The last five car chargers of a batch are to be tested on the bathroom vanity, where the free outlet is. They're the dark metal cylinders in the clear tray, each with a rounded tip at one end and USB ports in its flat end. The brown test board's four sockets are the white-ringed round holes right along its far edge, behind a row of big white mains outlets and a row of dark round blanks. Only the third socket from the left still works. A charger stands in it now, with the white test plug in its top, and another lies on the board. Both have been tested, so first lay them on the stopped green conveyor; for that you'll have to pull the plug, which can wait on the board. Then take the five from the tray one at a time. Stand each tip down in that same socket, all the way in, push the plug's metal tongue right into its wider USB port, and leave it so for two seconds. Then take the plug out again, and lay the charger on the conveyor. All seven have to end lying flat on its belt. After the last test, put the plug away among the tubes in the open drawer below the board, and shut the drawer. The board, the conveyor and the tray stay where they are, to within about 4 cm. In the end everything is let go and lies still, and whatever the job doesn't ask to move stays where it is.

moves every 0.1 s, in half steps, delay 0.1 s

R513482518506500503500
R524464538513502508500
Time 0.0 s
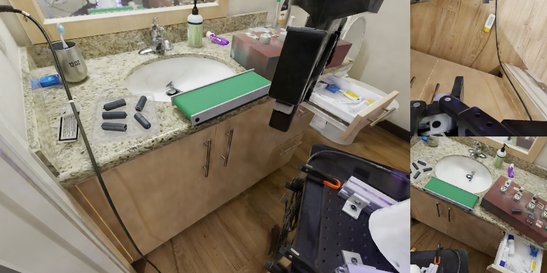C544 R530542303499599489440491420088e640447268

R538446555518502511500
R548432567522502516500
R558428566522502516500
R564430565522500516500
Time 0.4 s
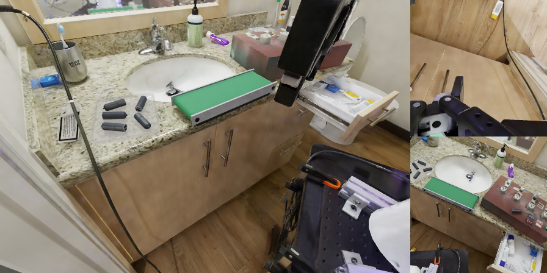C544 R532535310494600497440494420088e645451265

R566434565522500514500
R564438565522500514500
R565440563522500514500
R563440563520500515500
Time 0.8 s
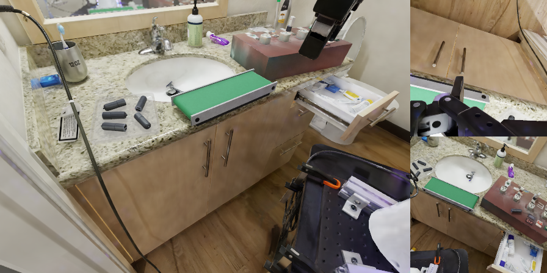C544 R538525320487599508439498421088e654459258

R563440563518500517500
R563440563518500517500
R563440563518500517500
R563442561518498517500
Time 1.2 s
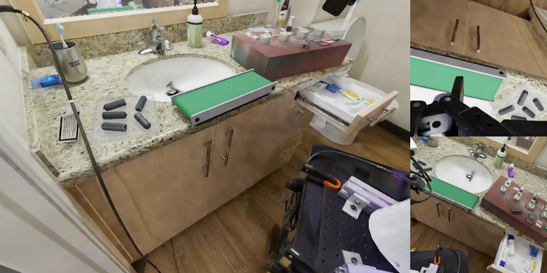C544 R544516329478596516438499421088e659467252

R561440561517498519500
R559438562517498519500
R543454546514498514500
R528470529511500508500
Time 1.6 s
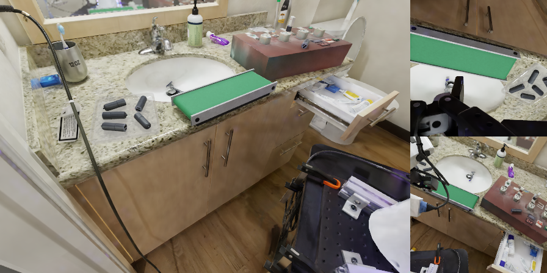C544 R552508337469592522438499421088e663474248

R516484517508500503500
R510492514506498501500
R508494513
R508494513
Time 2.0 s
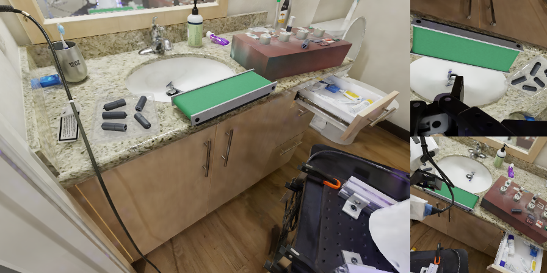C544 R553506339467591524439498421088e664477247

R508494511
R507496507
R503496505
hold
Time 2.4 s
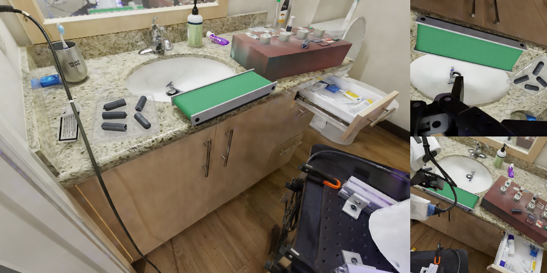C544 R554505340467591526439500421088e664477246

hold
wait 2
R508502524500504500500
R516502549498510498500
R525502571496514497500
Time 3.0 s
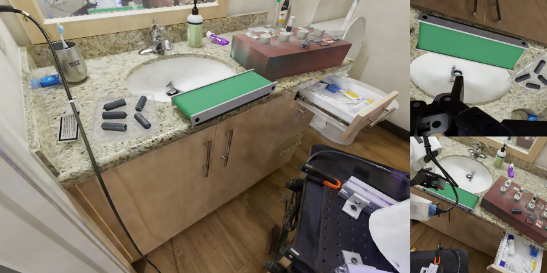C544 R555505342466590527438500421088e663477246

R527502583495514495500
R526502591495514495500
R523502595495514493500
R521502595495516493500
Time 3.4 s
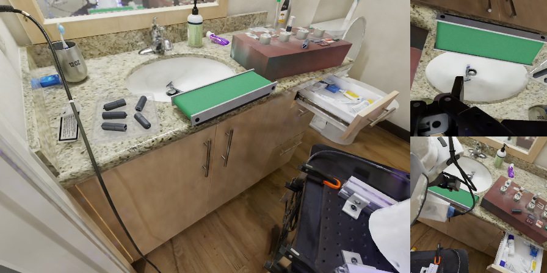C544 R560505353467590528433499426088e660472246

R521502595493516493500
R523502595493516493500
R523502595493514493500
R523502595495514493500
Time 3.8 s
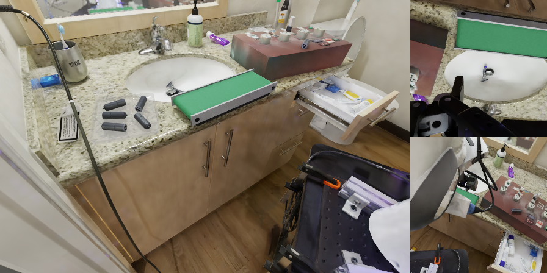C544 R565505365471591529428499431088e655464250

R523502595495514493500
R523502595495514493500
R523502595495516493500
R521502597495516493500
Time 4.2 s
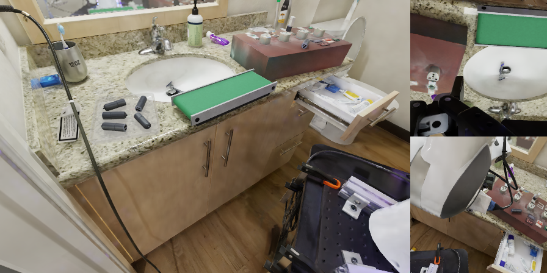C544 R569505378473592530423498436088e649457256

R521504597495516493500
R521504597495514493500
R521504597495514493500
R521504597495514493500
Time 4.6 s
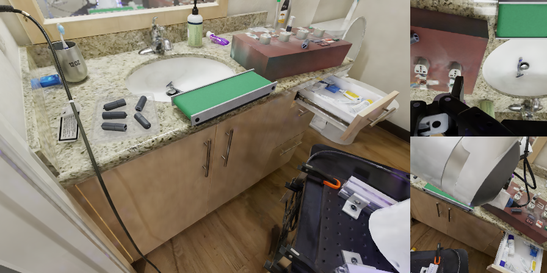C544 R574505391477592531418498443088e643450263

R519502596495514493500
R515502596493514493500
R511502595493514495500
R504502590494512497500
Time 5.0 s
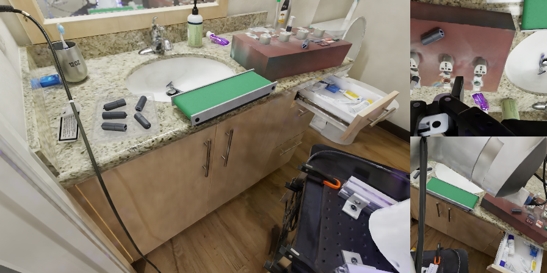C544 R581505404482593531414500449088e636445271

R495502582494510499500
R489502569494508499500
R480500547494506499500
R477500541496504501500
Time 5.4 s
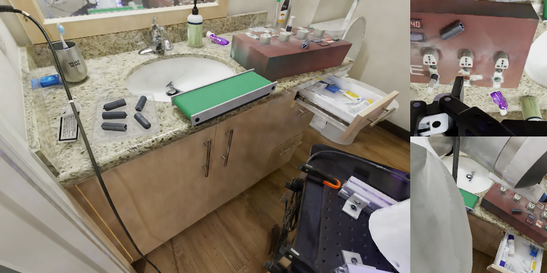C544 R585505414486594531411501455088e630442278

R476500535
R479500531495502503500
R479502529
R477502527496502501500
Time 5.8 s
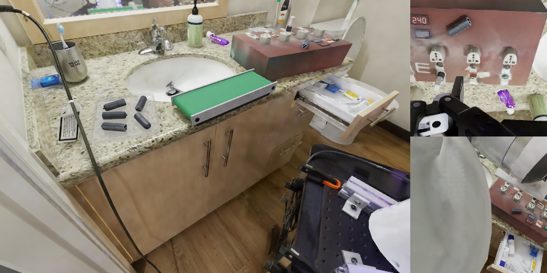C544 R586505419487594531410502457088e626440282

R476502524
R474502524496502501500
R472502522
R471502516
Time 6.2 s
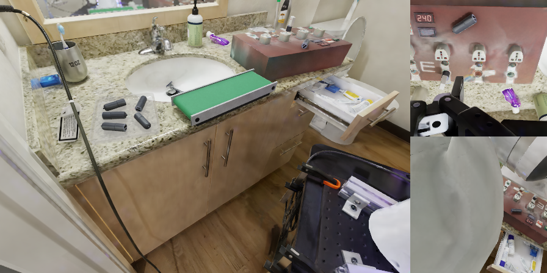C544 R587505422488594531409502459088e624440285

R470502511
R469502505
R469502503
R469502503
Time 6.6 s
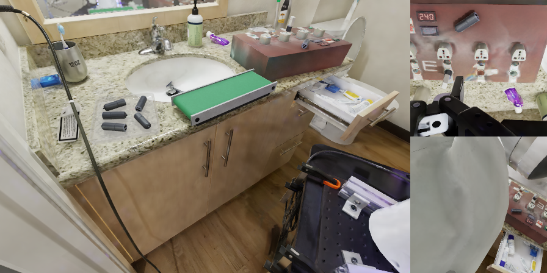C544 R588505423489594531409502459088e623439286

R469502503
R473502502
R484502501
R494502499
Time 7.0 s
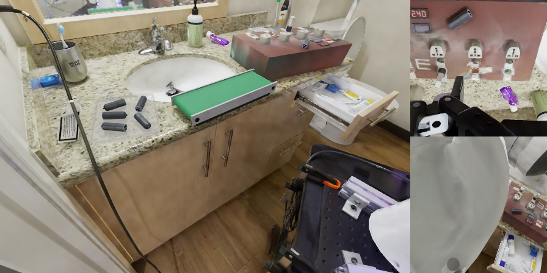C544 R584505424487594530409501458088e622439287

R500500498
R503498496
R503498494
R501500494
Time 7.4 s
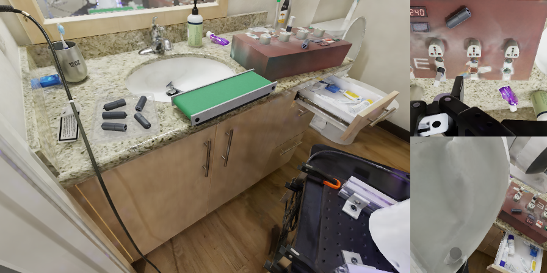C544 R584505424487594530409501459088e622439288

R501500494
R501500496
R501498496
hold
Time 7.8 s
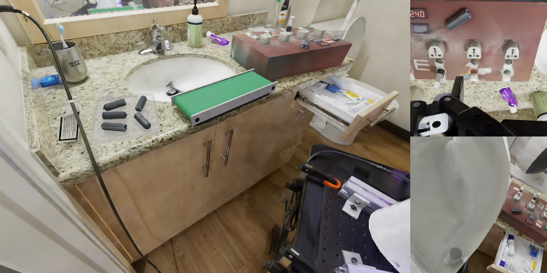C544 R584505424487595530409501459088e622439288

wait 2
R507520509510514504500
R515542521519528507500
R521564532525540508462
R529582531527548506462
R528586529524552504464
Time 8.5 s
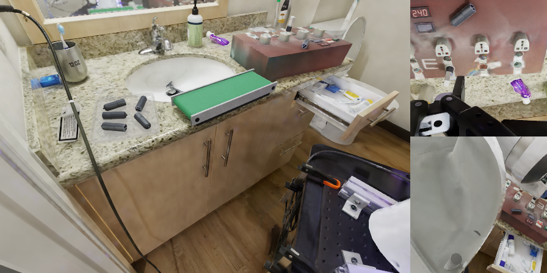C544 R586510428488592537405500470081e621439288

R523588530520554501474
R521588534510556500484
R520590538502556498493
R522590540494554499500
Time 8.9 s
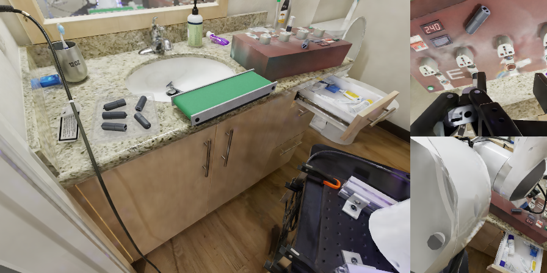C544 R589521431497590544400499496050e617439289

R525590545488554500500
R527586549482552501500
R525586549475550502500
R518562539480536501500
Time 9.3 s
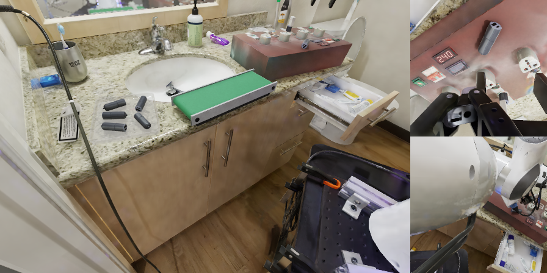C544 R592534434506593536402498521050e608439299

R516558537479532503500
R517556531477528504500
R518554527477528506500
R518542525483518503500
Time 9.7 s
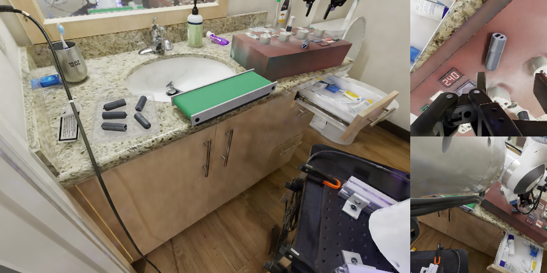C544 R593542437507597524407498537050e600441309

R517540523486514502500
R513538518488512502500
R512536514488512502500
R512534514488510502500
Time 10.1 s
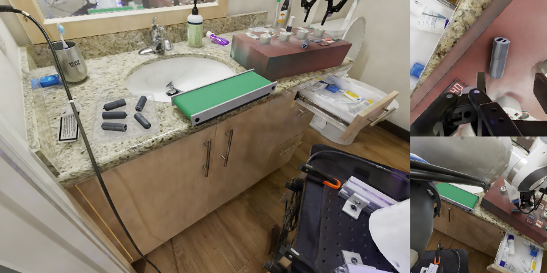C544 R594546439506598516410498544050e596444315

R512532512488510502500
R512532512489510502500
R512532512489510502500
R510530512491508503500
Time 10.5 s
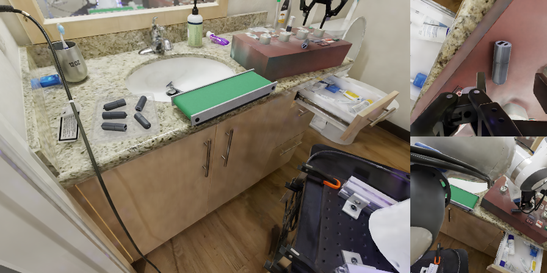C544 R595549440505599511412499548050e594446319

R511524510494504501500
R509520509
R509516506
R507514505
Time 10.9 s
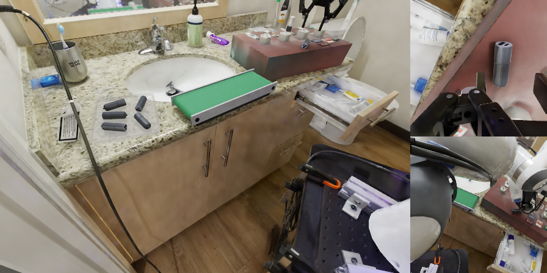C544 R595551441504600509413499550050e593447321

R508514503
R508514503
R508512503
R506508503
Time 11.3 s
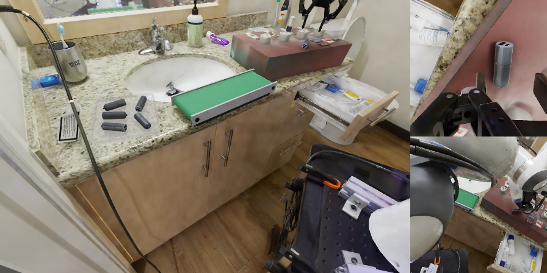C544 R595552441504600508413500550050e593447322

R502504502
hold
hold
hold
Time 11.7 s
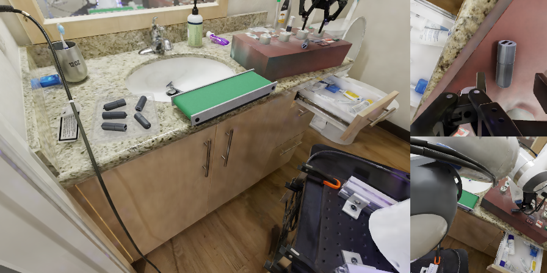C544 R596553441505600508414500550050e593448323

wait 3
R500518500500502500492
R499534504500502500492
R501538504500502500493
R503542507
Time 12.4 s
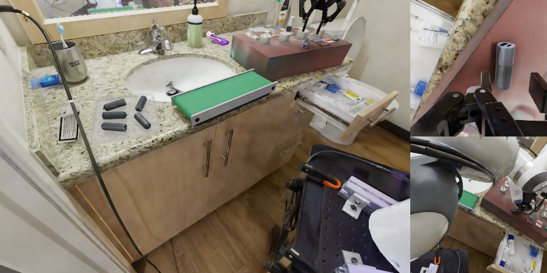C544 R596555441504600507414500551042e592449324

R504540511
R504536513
R504528513
R502524512
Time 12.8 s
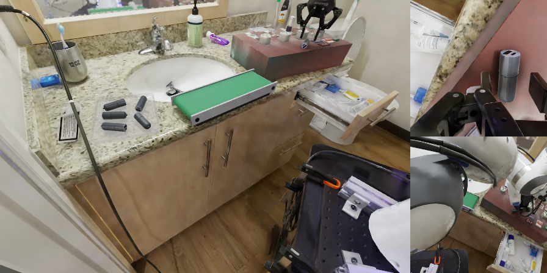C544 R596560441504600505414501551042e591450326

R502522511
R502522511
R502524511
R503524509
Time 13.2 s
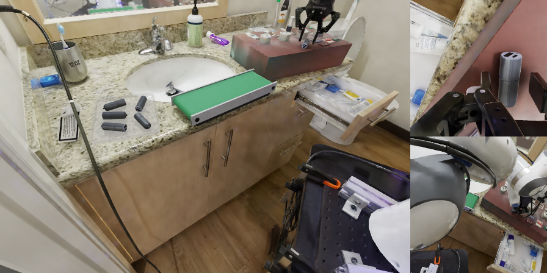C544 R596562441504600505414501551042e590451327

R503520509
R503514507
R503508507
R503506507
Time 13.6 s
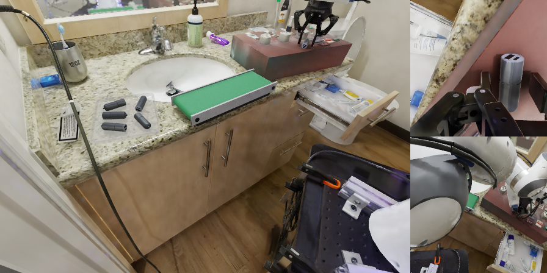C544 R596565442505600505414502551042e590452328

R503504507
R503504507
R502506502
R500506500
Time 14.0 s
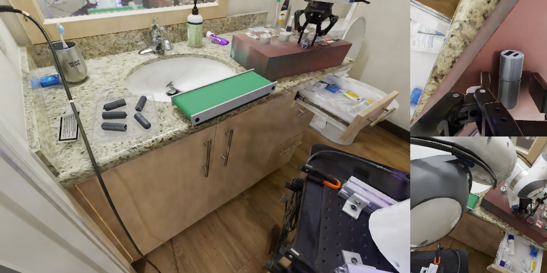C544 R596565443505600507414501551042e590452328

hold
hold
hold
R500496498
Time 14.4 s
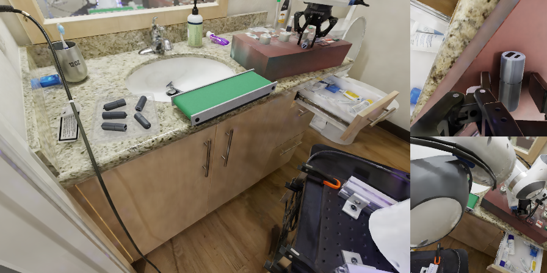C544 R596566443505600508414500551042e590452328

R500496498
R500496498
R500496498
R500496498
R500494498
R498494498
R498494498500498500460
R500496498498498500460
R501498496498500500461
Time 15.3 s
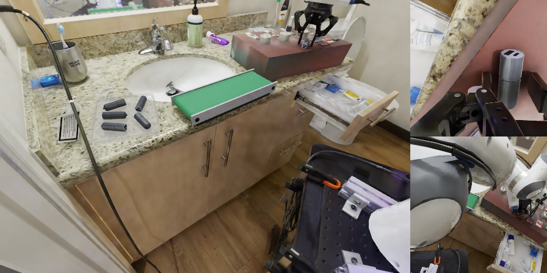C544 R596565443504600508414500551035e590452328

R501500496498500500470
R501500496498500500479
R501500496498500500479
R501500496498500500479
R501500496
R501500496
R501500496
hold
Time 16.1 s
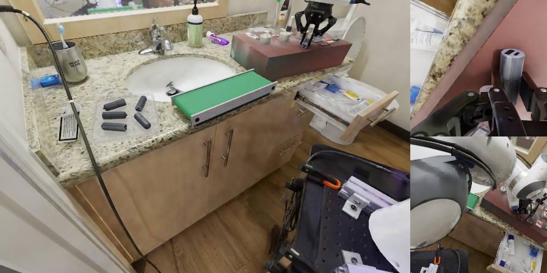C544 R596565443504600508414500551021e590452328

R501480496
R498460498498498500490
R489438492498486500490
R482422487498476500490
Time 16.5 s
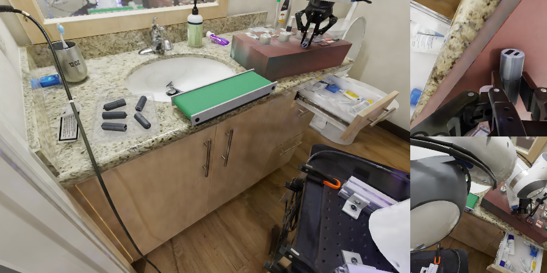C544 R596563442503600506413500550021e591451327

R465426476498468500490
R451436464498464498490
R441456454498460498490
R434472445498460498490
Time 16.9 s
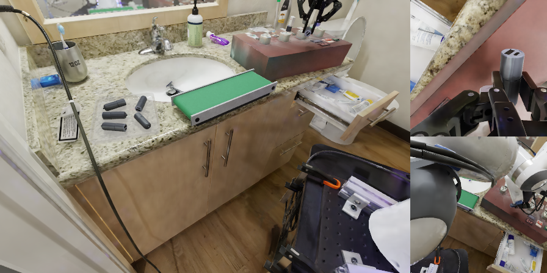C544 R591552438501600505407499536021e593447321

R431488438500460498490
R433496437500460498490
R434502435500458498490
R435504437502458498490
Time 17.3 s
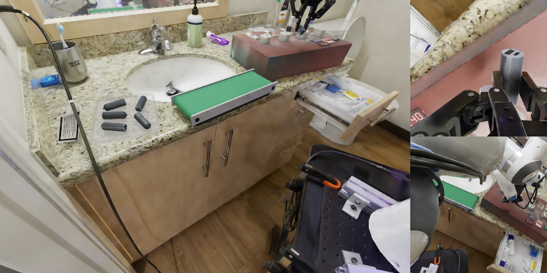C544 R579550428500600503401499514021e595444314

R435508441504460499490
R434510443506460499490
R434516447508460499490
R435520449510460500490
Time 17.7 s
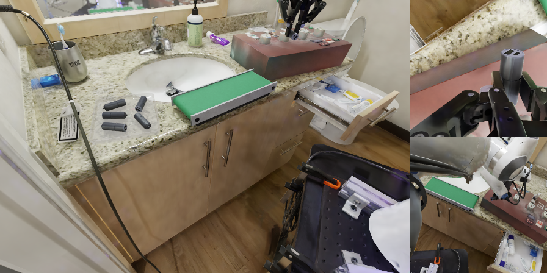C544 R570551419499600501400499495021e596442309

R435524451510460500490
R437526453510460500490
R436530455510460500490
R436532455512460502490
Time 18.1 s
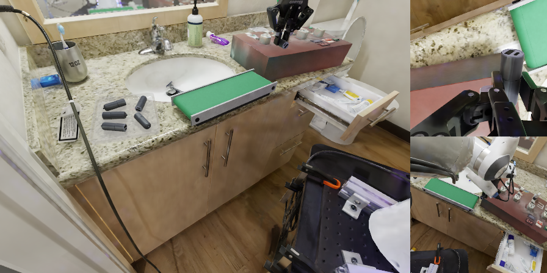C544 R559555410499600502403499475021e597441306

R440538458512460502490
R442544460514460504490
R451552468514462504490
R459554475512464504490
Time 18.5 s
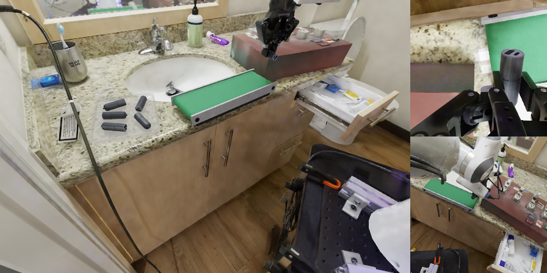C544 R550561402497600504411499455021e596440304

R472544487510474504490
R478540498508482503490
R482538509507490505490
R484538514507494505490
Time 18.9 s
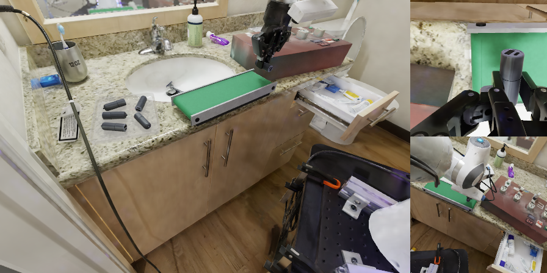C544 R547567397496600505418500443021e595440303

R485538516506498503490
R487536516506500503490
R487532518506502503490
R487528518506502503490
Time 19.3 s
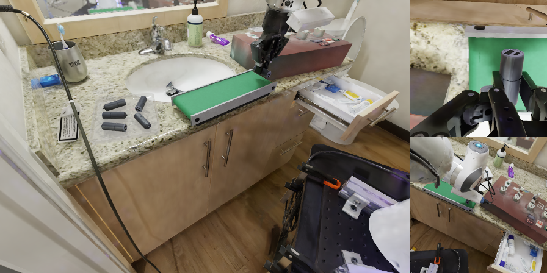C544 R547571397495600506419500441021e594441305

R487528518506502503490
R487528518506500503490
R487526518506500503490
R489522518506500503490
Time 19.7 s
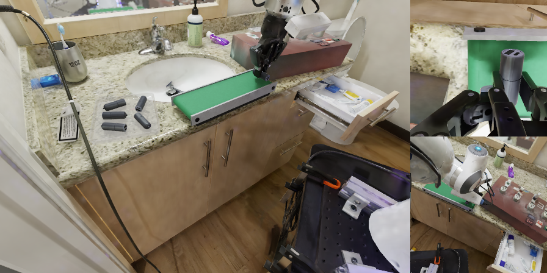C544 R547574397495600506419499441021e592442306

R489516518506502503490
R489512518506502503490
R489508518506502503490
R489508518506502503490
